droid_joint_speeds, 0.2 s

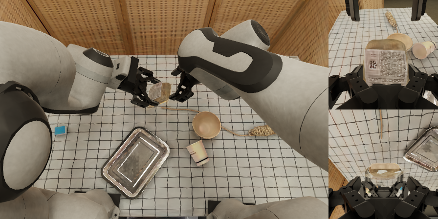R joints 23 -12 -2 -147 49 139 32, 412 -5 231, 2 55 -84, -100 3 0, 85. L joints -7 3 2 -146 -72 121 98, 414 49 161, -3 -81 -58, -100 4 1, 76. Camera 62 5 866, 38 2 -93, 7 -100 1

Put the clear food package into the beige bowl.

[0.04, 0.11, 0.01, 0.00, 0.12, 0.09, -0.11, 0.00, 0.00, 0.00, 0.02, -0.01, 0.01, 0.00, 0.00, 0.11]
